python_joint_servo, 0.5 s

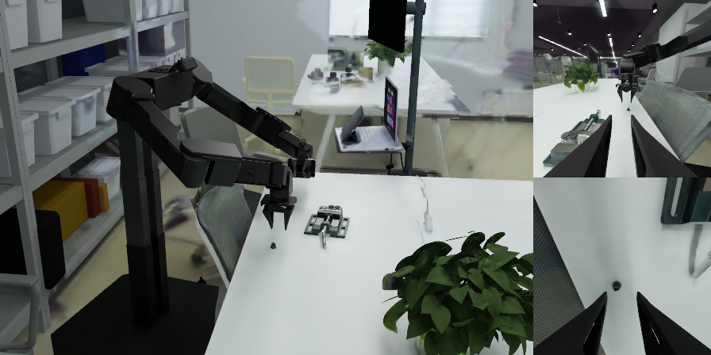R joints -68 29 88 -70 -57 50 65, 475 -148 68, 0 4 -100, 100 9 0, 42. L joints 41 -39 -57 65 31 -56 42, 453 131 153, 16 -97 19, -99 -16 0, 27. Camera 983 -1670 813, -32 88 -34, 94 34 0
right.servo_j([-1.195, 0.512, 1.530, -1.228, -1.002, 0.880, 1.143])
right.gripper.move(0.042)
left.servo_j([0.712, -0.687, -0.997, 1.143, 0.533, -0.982, 0.738])
left.gripper.move(0.027)

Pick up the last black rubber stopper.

right.servo_j([-1.202, 0.533, 1.546, -1.233, -0.911, 0.969, 1.077])
left.gripper.move(0.028)
